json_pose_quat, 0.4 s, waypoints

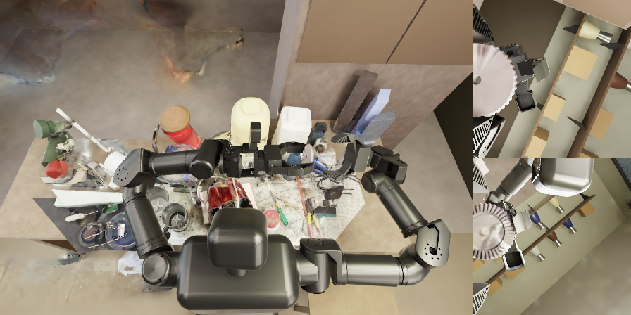R 282 -260 559, -16 95 28, 64 -11 76, 94. L 288 -226 552, 3 -100 5, -92 -1 38, 82. Camera -88 2 1229, 49 0 -87, -1 -100 0
{"right": {"position": [0.282, -0.260, 0.559], "rotation": [0.320, -0.143, -0.584, -0.732], "gripper": 0.094}, "left": {"position": [0.288, -0.226, 0.552], "rotation": [0.595, 0.581, -0.375, 0.410], "gripper": 0.082}}

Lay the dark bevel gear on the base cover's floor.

{"left": {"position": [0.305, -0.209, 0.460], "rotation": [0.478, 0.569, -0.526, 0.415], "gripper": 0.068}}
